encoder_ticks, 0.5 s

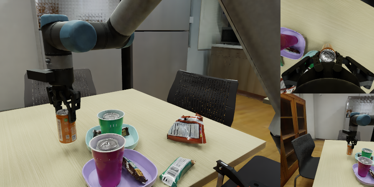R joints -177 -56 92 -126 -90 -102, 645 168 130, 0 -1 -100, 97 26 0, 54. Camera 17 401 389, 72 -63 -28, -66 -75 0
35,1408,3097,616,1022,888,54

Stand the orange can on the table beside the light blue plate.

34,1440,3112,569,1023,887,20
